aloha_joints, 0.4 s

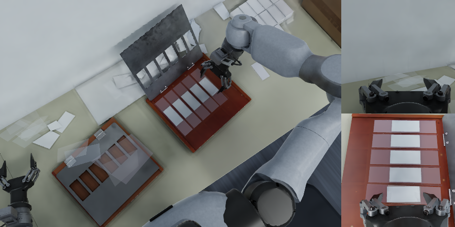R joints -144 -20 86 81 24 11 -69, 411 -399 30, -6 34 -94, 98 19 0, 89. L joints 77 -66 -48 -106 -19 22 26, 533 321 94, 91 -28 -30, -29 -96 1, 90. Camera 107 -22 1222, 23 -15 -96, -55 -84 0
[1.339, -1.159, -0.835, -1.857, -0.335, 0.382, 0.455, 1.00, -2.508, -0.345, 1.505, 1.413, 0.415, 0.192, -1.200, 0.99]

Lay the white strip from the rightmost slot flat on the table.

[1.339, -1.159, -0.835, -1.857, -0.335, 0.382, 0.455, 1.00, -2.514, -0.354, 1.496, 1.403, 0.419, 0.200, -1.186, 1.00]
